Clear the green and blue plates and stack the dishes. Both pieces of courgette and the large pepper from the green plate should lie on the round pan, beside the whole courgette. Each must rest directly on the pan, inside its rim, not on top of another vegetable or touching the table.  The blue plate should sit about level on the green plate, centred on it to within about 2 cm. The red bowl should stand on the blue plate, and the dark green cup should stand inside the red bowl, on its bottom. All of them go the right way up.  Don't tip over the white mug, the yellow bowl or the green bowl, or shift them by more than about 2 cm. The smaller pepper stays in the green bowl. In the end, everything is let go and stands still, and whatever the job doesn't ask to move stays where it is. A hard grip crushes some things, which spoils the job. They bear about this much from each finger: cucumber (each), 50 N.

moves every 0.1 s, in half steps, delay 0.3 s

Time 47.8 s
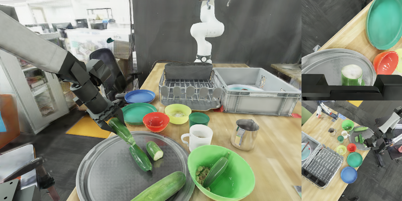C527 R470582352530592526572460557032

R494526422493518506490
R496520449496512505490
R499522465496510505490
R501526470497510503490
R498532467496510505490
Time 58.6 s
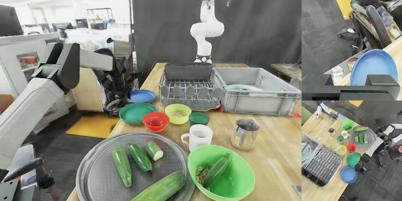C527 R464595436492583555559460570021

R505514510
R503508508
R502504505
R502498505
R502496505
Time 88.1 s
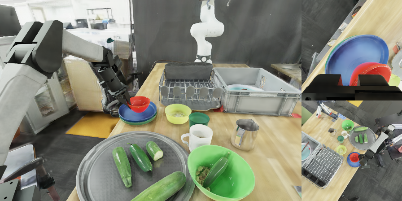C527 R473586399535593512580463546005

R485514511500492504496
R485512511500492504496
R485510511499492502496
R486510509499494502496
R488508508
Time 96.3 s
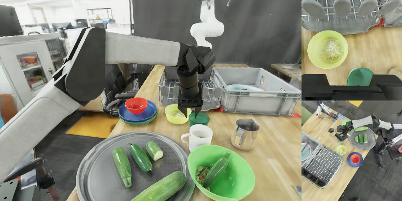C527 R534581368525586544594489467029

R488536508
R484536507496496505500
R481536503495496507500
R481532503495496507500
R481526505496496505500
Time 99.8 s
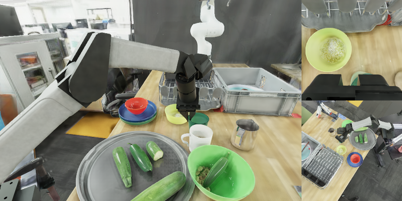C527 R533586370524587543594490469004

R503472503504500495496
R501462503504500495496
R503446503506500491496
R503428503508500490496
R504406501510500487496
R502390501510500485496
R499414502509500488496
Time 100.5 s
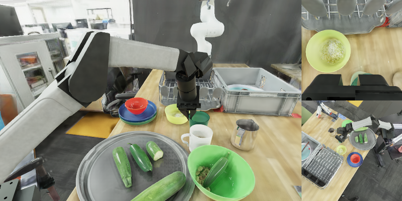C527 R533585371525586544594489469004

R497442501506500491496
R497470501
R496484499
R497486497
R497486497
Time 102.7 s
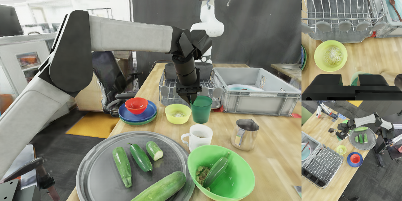C527 R534569371531582548593483468004

R419446563
R422452557504502501496
R422462551
R423472549500504504496
R442482533
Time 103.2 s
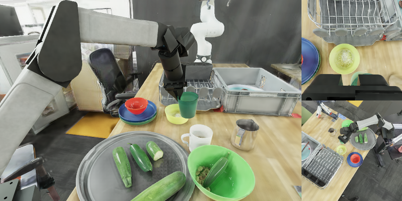C527 R522566379529583548594484470004

R439482534
R435478535499504504496
R423474543
R438472538
R437470540
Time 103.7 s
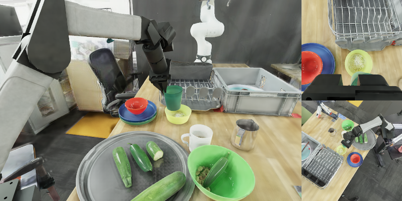C527 R510563387527584547594486470004

R436470537501504503496
R426472542
R440474537
R441464546504502500496
R441460546
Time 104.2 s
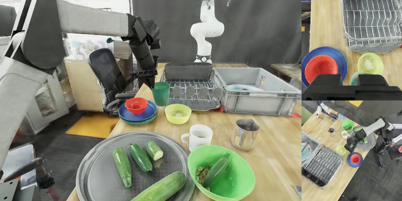C527 R499561394527585546595486471004

R436454554506504500496
R449464549506504500496
R446486550
R442512548501504503496
R433524551498504506496
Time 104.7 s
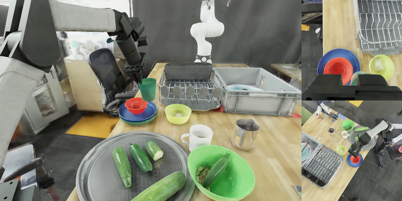C527 R484557401525586545595488471004

R443554546
R460580536
R477600519494504504496
R484602496487504506496
R487584499491502505496
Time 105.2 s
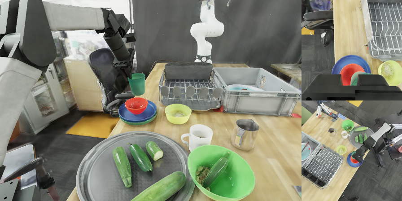C527 R474556411525584549595488471004

R488570504494500504496
R487564501492500503496
R487552501492500503496
R487550501494500504496
R486552503494500504496
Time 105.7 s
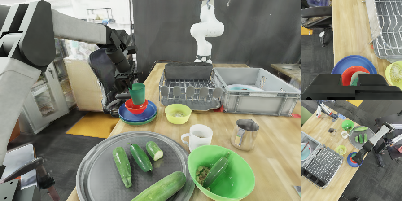C527 R473569411525584547595488470004

R485554500491500505496
R485552500491500505496
R486554503494500504496
R485560500491500505496
R484556498491500507496
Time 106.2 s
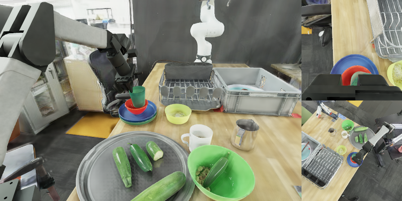C527 R473572411526584547595488470004

R485546500491500505496
R485544500491500505496
R485544500491500505496
R485544500491500505496
R485544500491500505496
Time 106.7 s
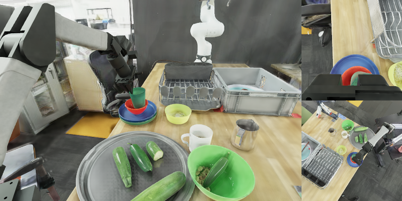C527 R474574411526584548595488470004

R487538501494498504496
R489520500
R496504500
hold
hold
hold
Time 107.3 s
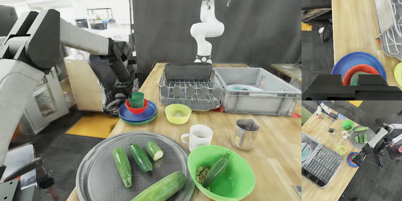C527 R471579411524586544595489470004

R500498500500500500520
R500498500500500500520
R500498500500500500518
hold
hold
hold
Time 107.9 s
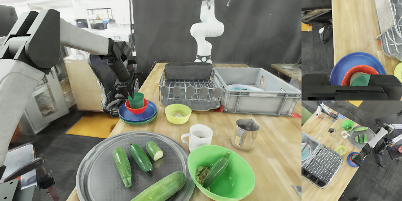C527 R472579411524586545595489470026

hold
R501488503503500499500
R501476503505500498500
R501470503
R501466503505500498500
R501456503508500497500
R500444504510500497500
R499428504512500496500
R499412504516500493500
R499382504516500493500
R496364499513500494500
R489360485515500495500
R485358477518500492500
R481376467518500492500
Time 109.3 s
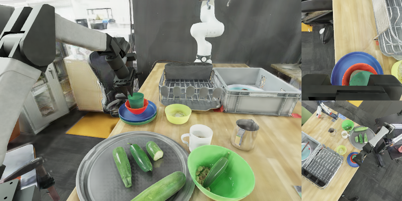C527 R471575410524586545595489470025

R478408463513500494500
R479444466507500498500
R483468472
R488474482
R489466485
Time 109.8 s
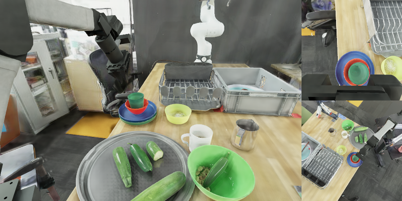C527 R468556404526583549595489470025

R491456486508500497500
R490454483508500497500
R490452483508500497500
R488454482508500497500
R489460485508500497500
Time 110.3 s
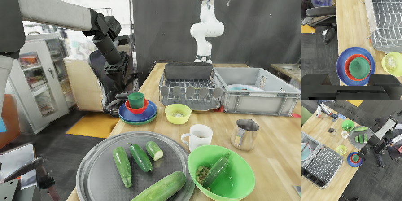C527 R467557401525584547595489470025

R491464490505500498500
R493466495505500498500
R495466496508500497500
R496466499508500497500
R496466499508500497500
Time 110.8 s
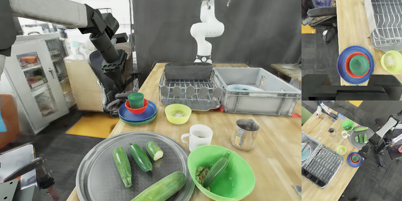C527 R466555399525584548595489470025

R496468499506500496500
R498478499
R500490500
hold
hold
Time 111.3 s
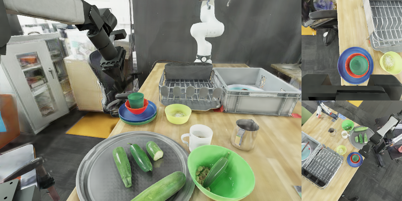C527 R465551398526583550595489470025

hold
hold
hold
hold
hold
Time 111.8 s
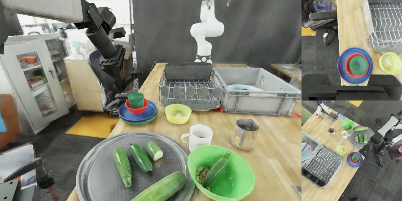C527 R465550398527582550594488469025

hold
hold
hold
hold
hold
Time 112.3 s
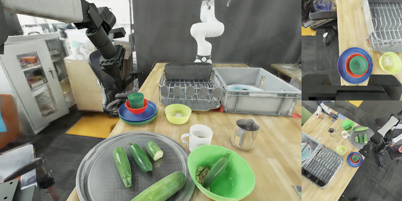C527 R465550398527582550594488469025

hold
hold
hold
hold
hold
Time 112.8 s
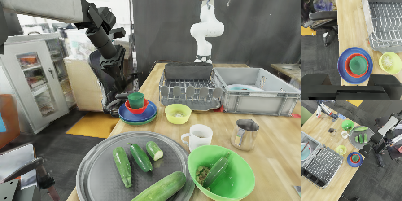C527 R465550398527582550594488469025

done
